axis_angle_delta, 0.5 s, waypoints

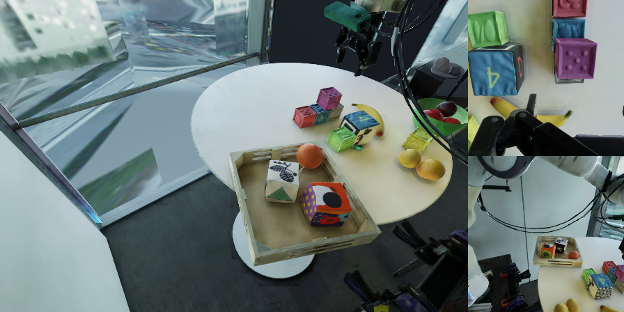R 691 -242 193, 2 -2 -100, 96 -27 2, 87. Camera 323 445 518, 57 -39 -72, -56 -83 0

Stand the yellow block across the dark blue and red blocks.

position: -1.1 0.5 0.0; rotation: 0.64 0.57 0.52 2.0
